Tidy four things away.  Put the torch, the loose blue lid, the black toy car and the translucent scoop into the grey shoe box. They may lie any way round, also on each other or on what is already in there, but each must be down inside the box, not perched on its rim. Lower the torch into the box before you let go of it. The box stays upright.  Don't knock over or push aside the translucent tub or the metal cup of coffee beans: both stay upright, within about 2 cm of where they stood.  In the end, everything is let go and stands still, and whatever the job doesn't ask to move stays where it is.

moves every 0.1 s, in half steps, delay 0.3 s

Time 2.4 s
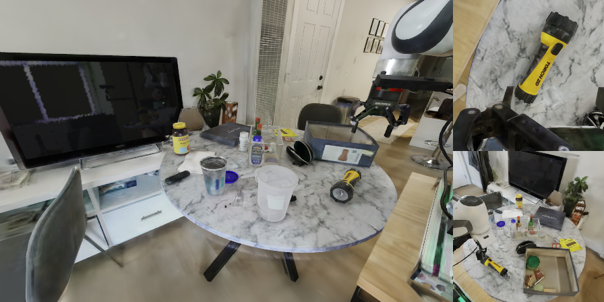C526 R617558386495600492407498537088e652417306

R495582503502536493500
R495556503501526496500
R495544505501524498500
R496536507503522497500
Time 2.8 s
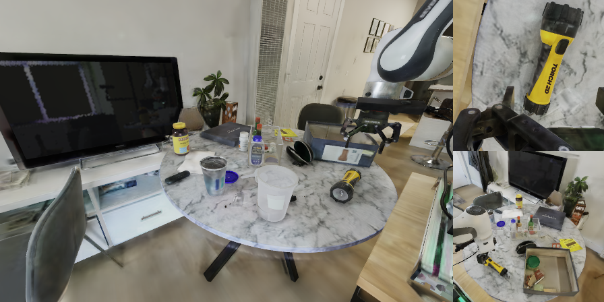C526 R616572386499600493417503555088e643415324

R494532510504520499500
R494530508504518499500
R496528507504514499500
R496526507504514499500
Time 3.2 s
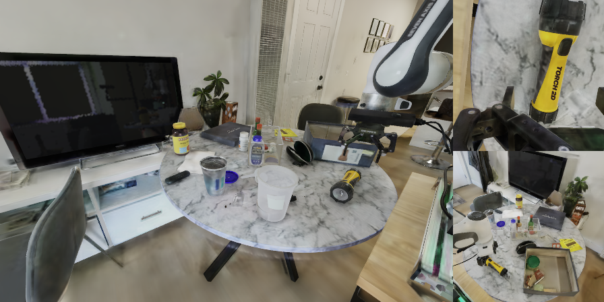C526 R616578386501600494423504564088e638416334

R496524507504514499500
R496524507504512499500
R496518507502510499500
R498512507502506499500
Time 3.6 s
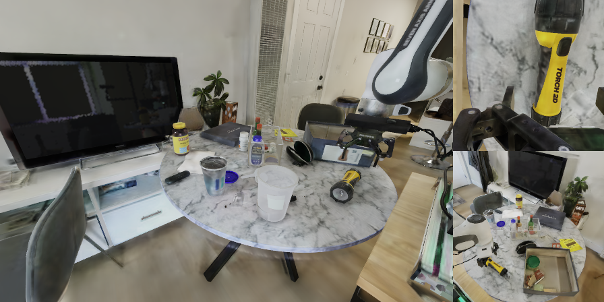C526 R616582386501600496427503568088e635417340

R498506507
R496502507
R498500507
R498500509
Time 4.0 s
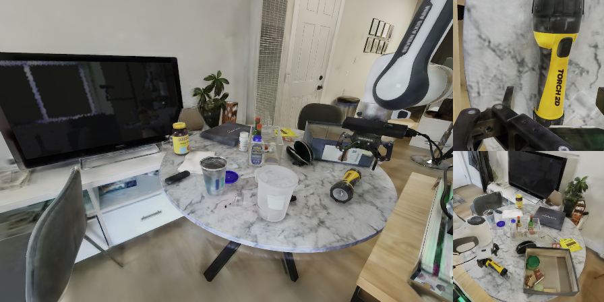C526 R616584386501600497429503571088e634418344

R500500506
R499502504
hold
hold
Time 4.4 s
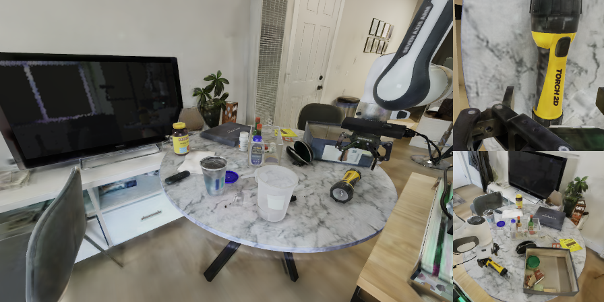C526 R616584386501600498430503571088e634419344

hold
hold
hold
hold
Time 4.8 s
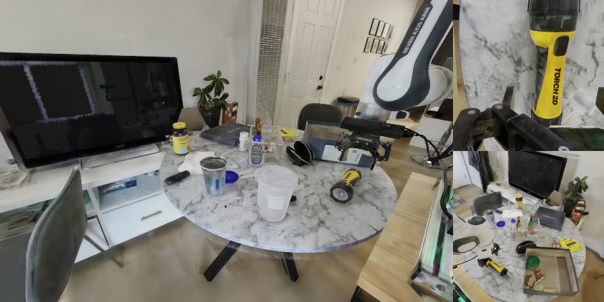C526 R616585387501600498430502572088e634419345

R493516496502498501500
R486532493505496503500
R487558489
R490576486
R492568486
R496568493
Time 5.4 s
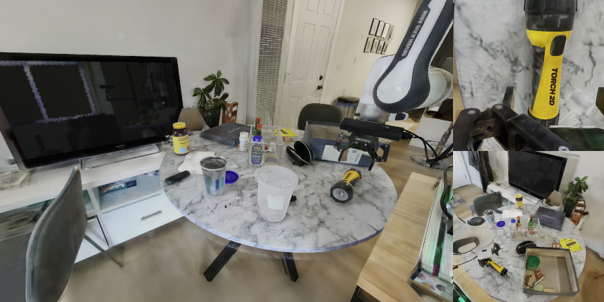C526 R615586388500600500430500571088e633420348

R498560501
R499554504
R501548504
R503540503
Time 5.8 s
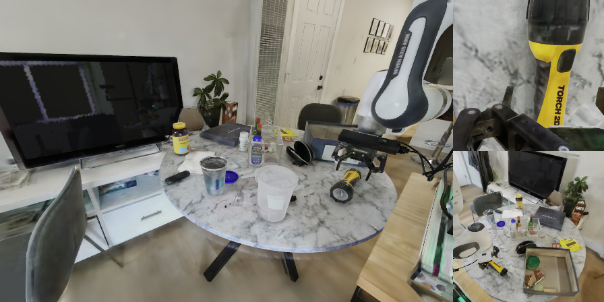C526 R614595385499600500429499571088e628427360

R503534503
R503528503
R503524503
R505524503
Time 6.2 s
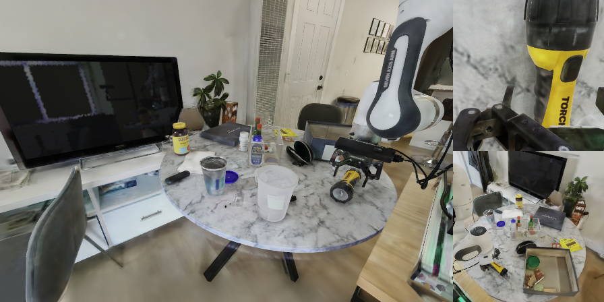C526 R613601385499600499430500571088e625433368

R505518503
R504512501
R505506503
R505504503501498498460
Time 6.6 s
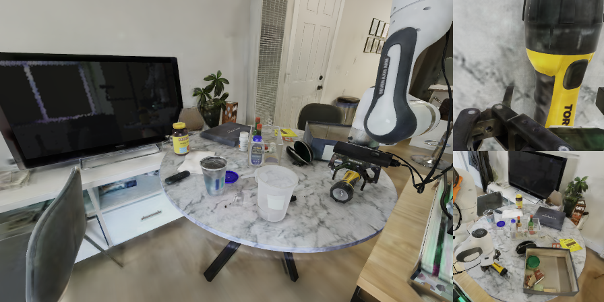C526 R613605386499600499430500571088e623436372

R505502503501498498460
R507502502501498498460
R504502501501498498460
R504500501501498498460
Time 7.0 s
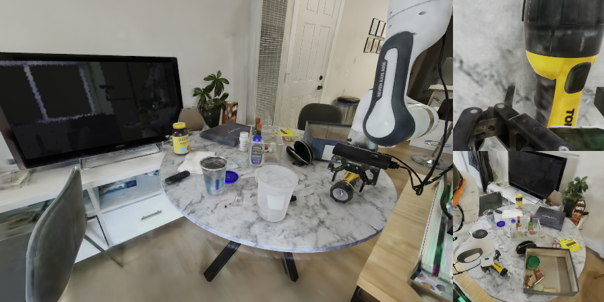C526 R613606386499600499430500571081e622438374

R504500501501498498460
R504500501501500498460
R504500501499500498460
R504500501499500498460
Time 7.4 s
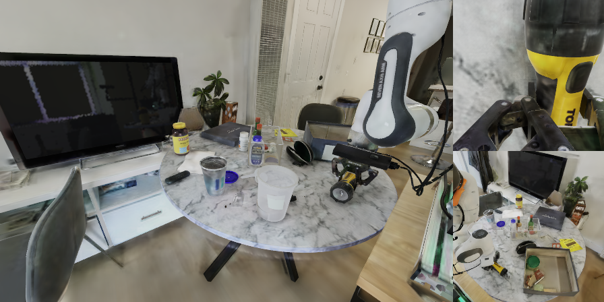C526 R613607386499600500430500571044e622438374

R504500501500500500460
hold
hold
hold
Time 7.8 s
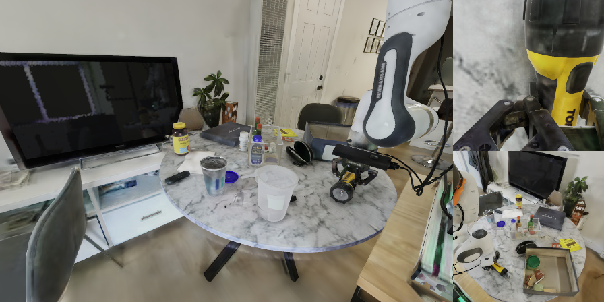C526 R613607386500600500429500571042e621438374

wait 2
R506454507500502500490
R510408514500504500490
R520370536500510500490
R529338556501514502490
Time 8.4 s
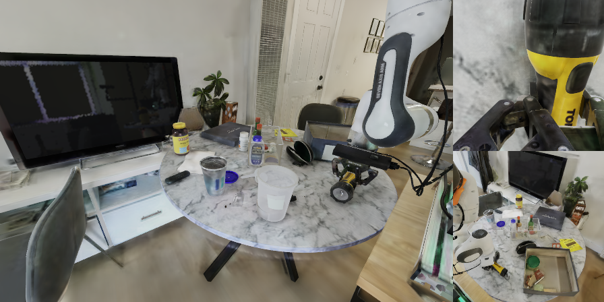C526 R614607386500600500429500571042e622437372

R524362545502510501490
R534368551502510501490
R538380550502512499490
R540394558500512500490
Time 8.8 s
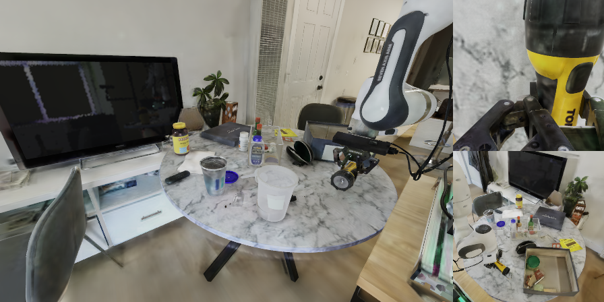C526 R616596392500600499434501575042e628428363

R541404568502510499490
R541418576502508499490
R539428579501508498490
R540440582499506498490
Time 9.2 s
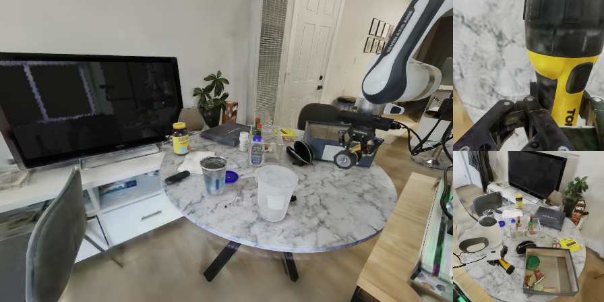C526 R622582401499600499440500580042e636420348

R539446585499506496490
R540452589499504496490
R539458591499504496490
R540466595497504497490
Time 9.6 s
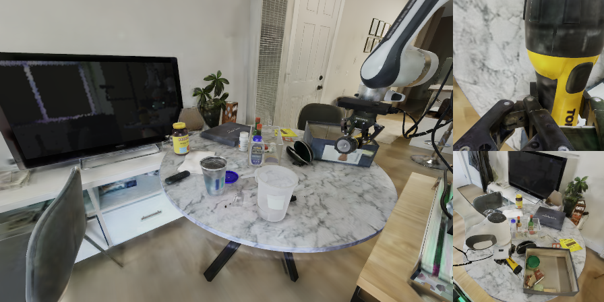C526 R627574413499600500444499583042e640418344

R542474596497504497490
R543480598497504497490
R541484599497504497490
R539488599497504497490
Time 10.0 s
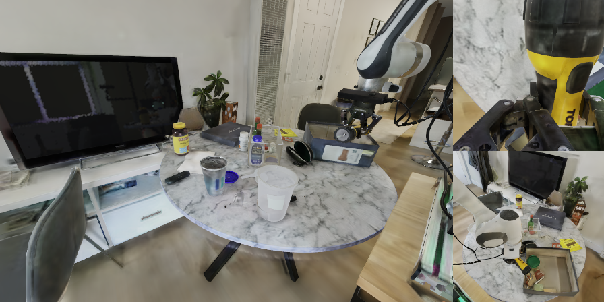C526 R633569425498600501448498585042e641418346

R537488600495504497490
R535490602495504497490
R533490603495504497490
R530494606498504499490
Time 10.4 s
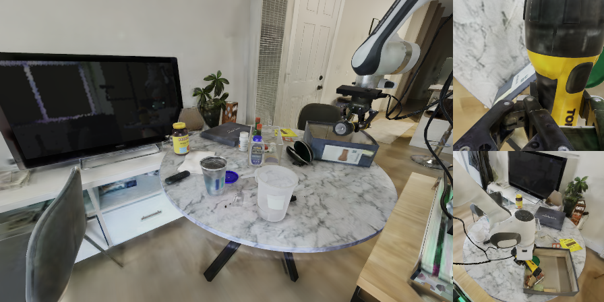C526 R639567438499600502451498587042e642421353

R528498606498506499490
R524504605496506499490
R520508606496508499490
R512518607496508499490
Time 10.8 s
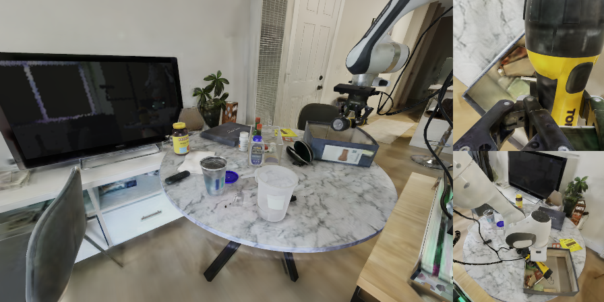C526 R645567452500600501453499588042e642425362

R505526606496510499490
R497540598496510499490
R491552589496512499490
R487564578498512499490
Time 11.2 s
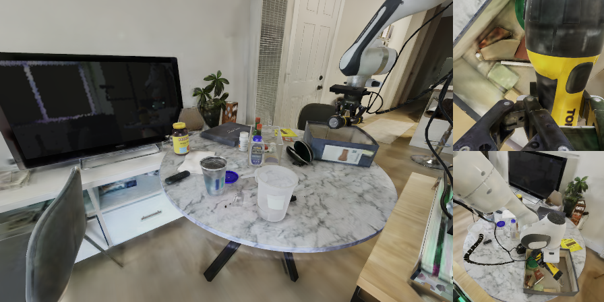C526 R648570465500600501456499590042e642432372

R485572568498514499490
R484578556498512499490
R482582550500512500490
R483578544500510500490
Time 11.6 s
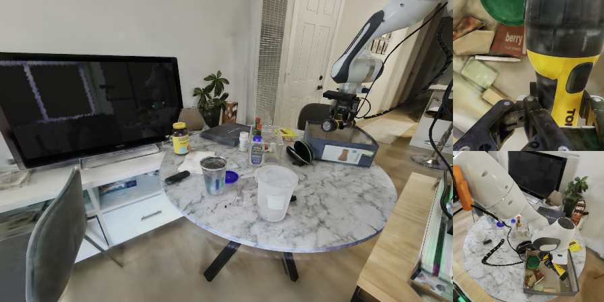C526 R648579476500600500459500591042e641442382

R483570538502508499490e484564540
R486556533502508499490e485554531
R487530528504506499490
R490520525
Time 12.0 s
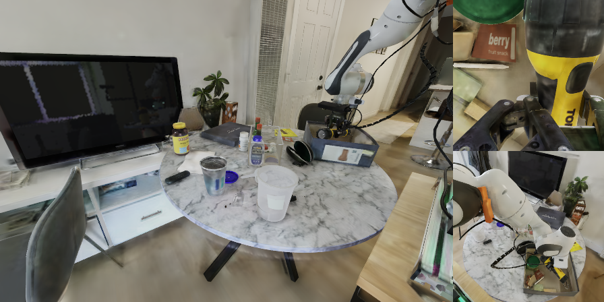C526 R648593480499600498462501592042e640452390

R492512523
R493510520
R492508519
R492508517
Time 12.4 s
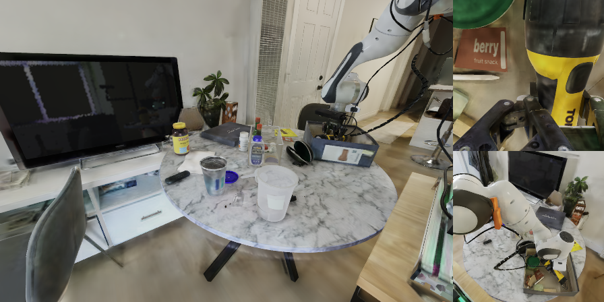C526 R647601482499600499464501593042e639458394

R492508517
R490506517
R490502517
R490496517
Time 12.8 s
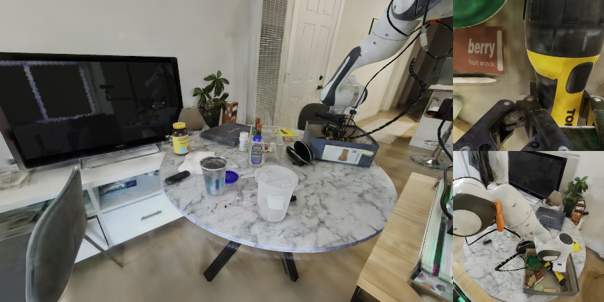C526 R647604482499600499464501593042e639461395

R490494515
R490494515
R490494515
R490496515501500498527
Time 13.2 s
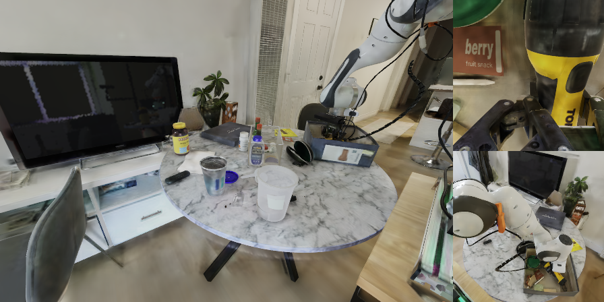C526 R647606482499600499464501593042e639462396

R490498515501500498527
R491498513501500498527
R494500508499502498520
R498502501499502498511
R501504498
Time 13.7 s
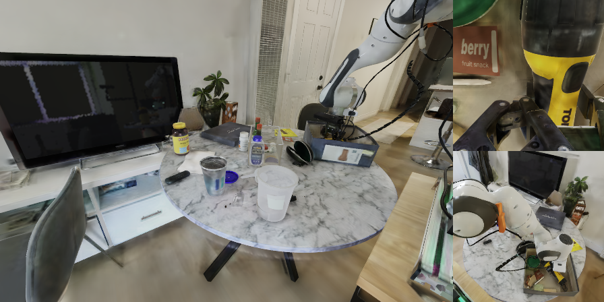C526 R647606483499600500463500593053e639462396

R501504496
R501504496
R501502496
hold
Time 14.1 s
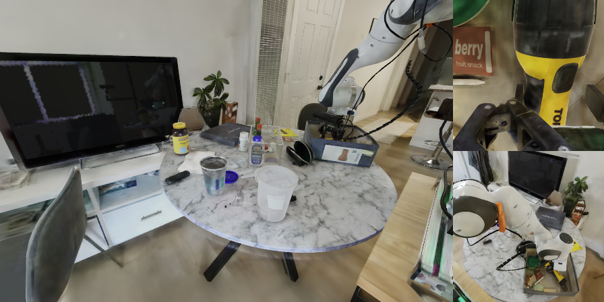C526 R646605484499600500463499593069e639463396

hold
hold
hold
hold
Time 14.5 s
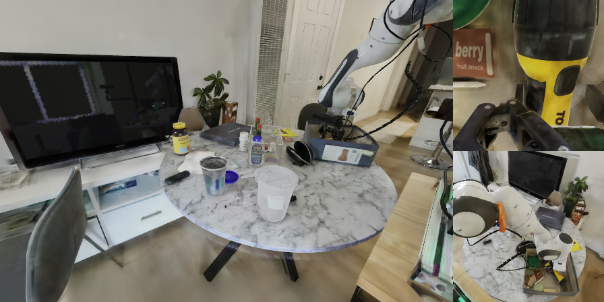C526 R646606484500600500464500593069e638463396

R501452498
R499406496
R486362487498496501500
R472332474496492501500
R474366463496494501500
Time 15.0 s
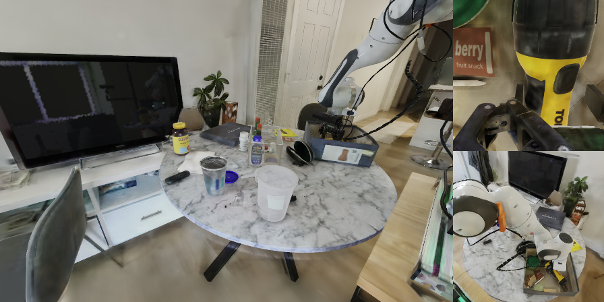C526 R646605485500600501464500593069e638462395

R458384443496488501500
R446404427496484501500
R431428419496480501500
R422440415494476502500
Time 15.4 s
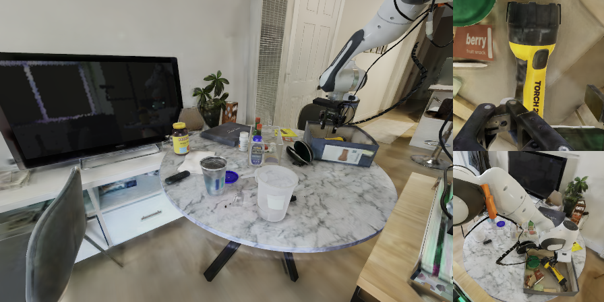C526 R643586487501600502461499592069e637452390

R419452412494474502500
R420462409496472501500
R422468409497472503500
R425470410499470502500
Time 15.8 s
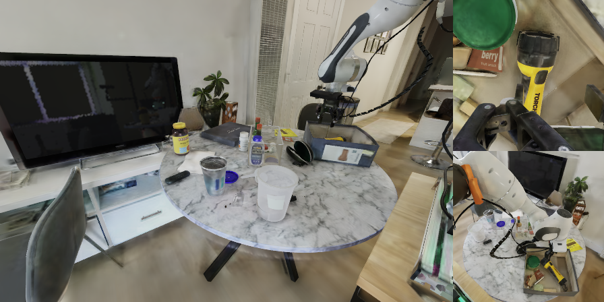C526 R634576481501600501454499589069e634443383

R426470414499468504500
R426472416501468504500
R428472416503466503500
R428474416503466503500
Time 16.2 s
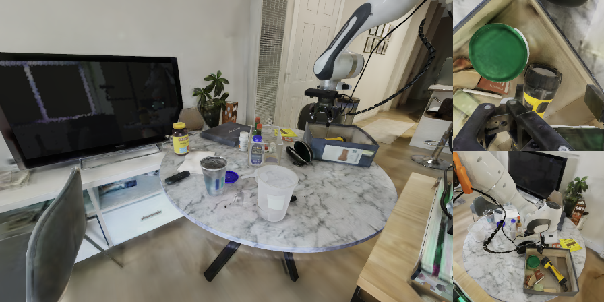C526 R622574471501600499444502583069e632438377

R430474415503466503500
R430474415503466503500
R432474417502466501500
R432474417502466501500
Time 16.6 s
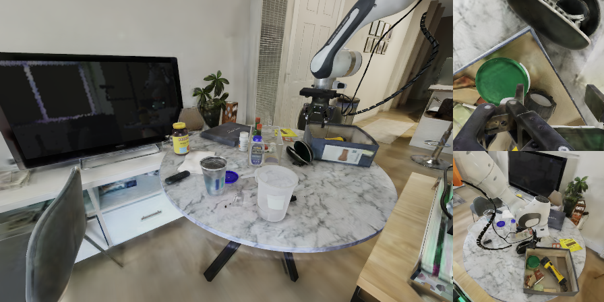C526 R610572461501600499434502575069e630433371

R432474417503466503500
R432476417503466503500
R434476416503466503500
R435478418503466503500
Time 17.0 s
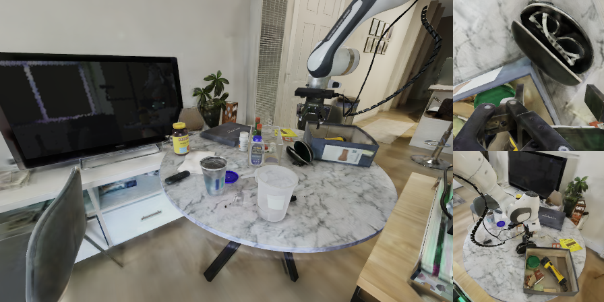C526 R599570451502600499424502565069e628430366

R433480420503466503460
R434482422503464503460
R433484425502464501462
R431486427502464501472
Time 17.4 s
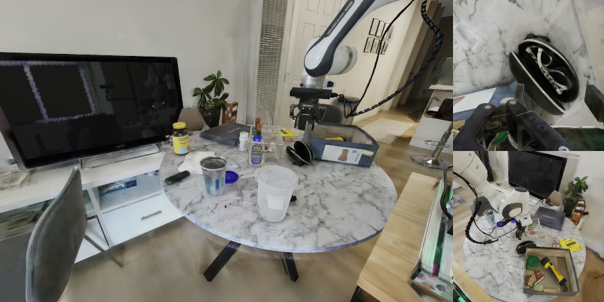C526 R587569441501600499416502555068e626427361

R428490432502462501482
R427494435503462503492
R426498439503462503500
R425502443503462503500
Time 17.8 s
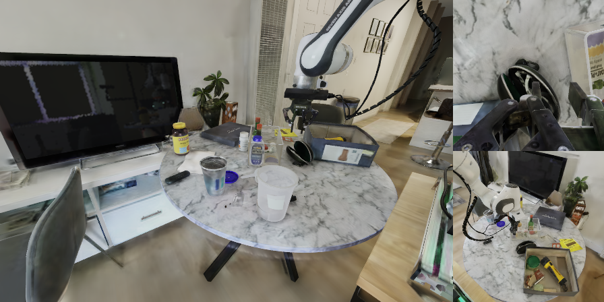C526 R576568431502600499409502542032e624426357

R423510450501460504500
R420516455501460502500
R414526463501458502500e459520509
R410532472501458502500e452528515
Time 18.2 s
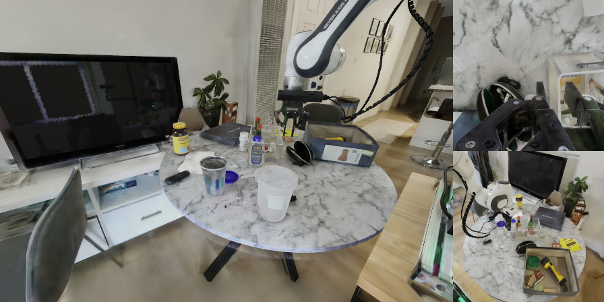C526 R564568423501600499404501527028e621426356

R406538479501458502500
R406544488501458502500
R408548497501458502500
R407552502501458502500
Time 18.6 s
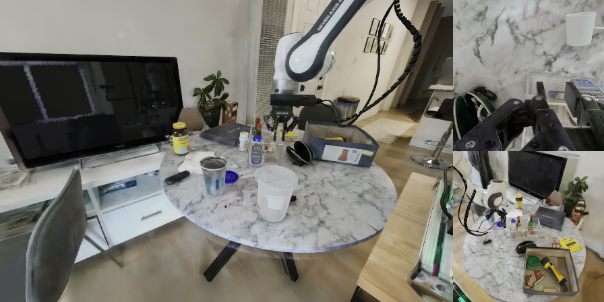C526 R552571416501600500401501510028e616428356

R406556504499460504500
R403556503499460504500
R403560501499458504500
R403560501499458502500
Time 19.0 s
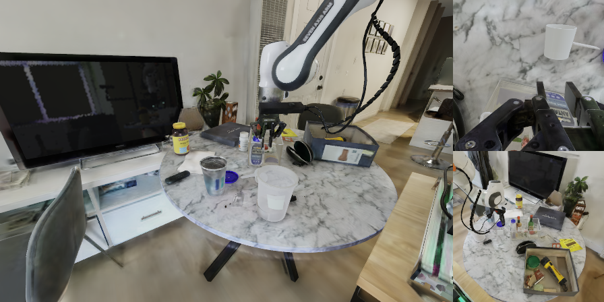C526 R540577414502600500400502493028e609434359

R426544503499468502500
R435544503499470502500
R443540503499470502500
R447538502498470501500
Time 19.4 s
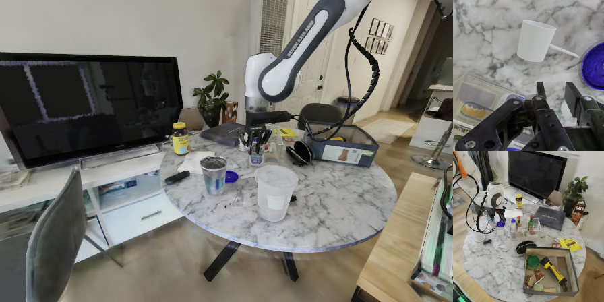C526 R528585413501600500403501476028e602442364

R456528499498476501500
R465528499498480501500
R472524497498480501500
R477522498498480501500
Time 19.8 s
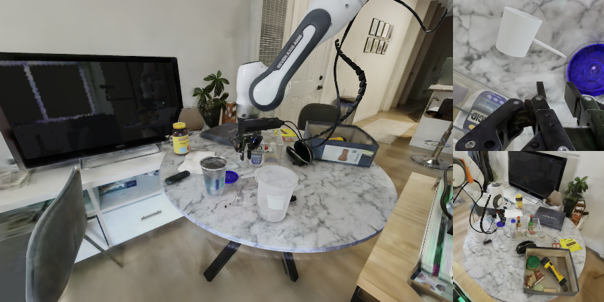C526 R520591413501600501406501466028e597449367

R479520497498482501500
R481518497498484501500
R481518497496484501500
R481516497496484501500
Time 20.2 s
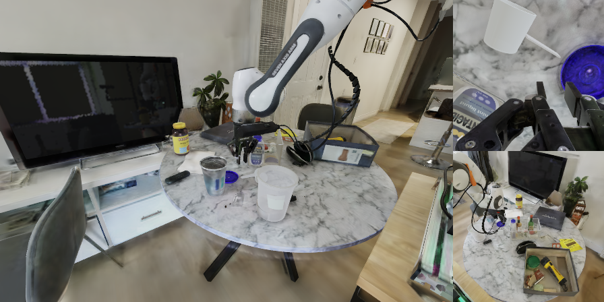C526 R517595413501600501408501460028e595453368

R481516497498484501500
R485510498498488501500
R489506497498490501500
R491502496498490501500
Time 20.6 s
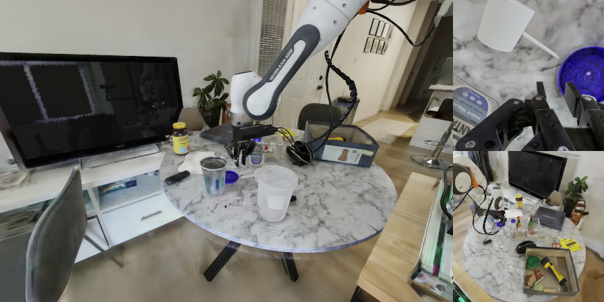C526 R516598413501600501410501456028e593456369

R491498496498492501500
R491496496498492501500
R493496496498492501500
R495498495498494501500
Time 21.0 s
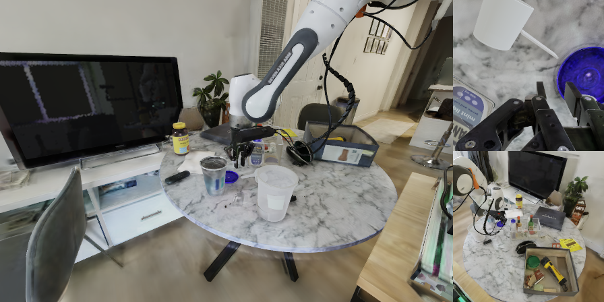C526 R515599413501600501411501455028e592457369

R497500497
hold
hold
hold
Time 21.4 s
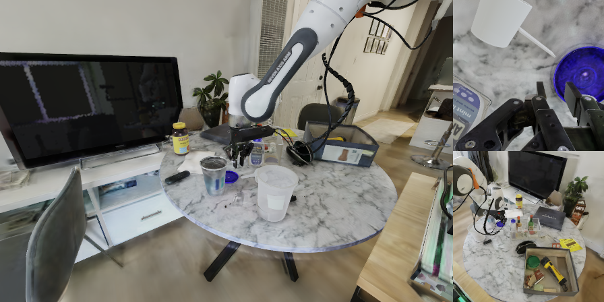C526 R514599413500600501412501452028e592457369

hold
hold
R499516498
R497528497
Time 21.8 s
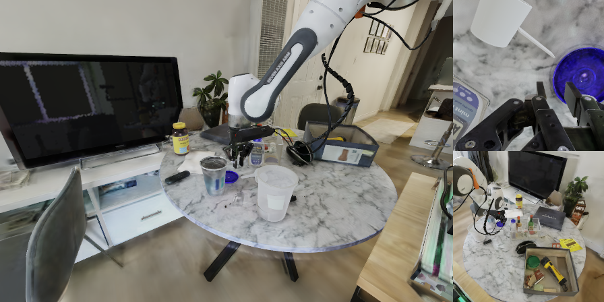C526 R514599413501600501413501451028e592458369

R495538497
R491538498
R488534501
R486528502
R486524502
R486522502
